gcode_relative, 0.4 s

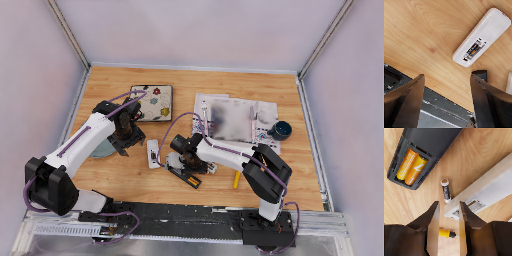R 181 -59 39, 0 1 -100, 100 6 0, 20. L 224 213 136, 11 12 -99, 71 -70 -1, 58. Camera -106 -17 937, 47 1 -88, 4 -100 1

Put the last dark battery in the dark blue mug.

T1 G91 G1 X-0.2 Y-0.3 Z0.4 A0.1 B0.1 C0.1 S20.2
T2 G91 G1 X0.0 Y0.0 Z0.0 A0.0 B0.0 C0.0 S58.0
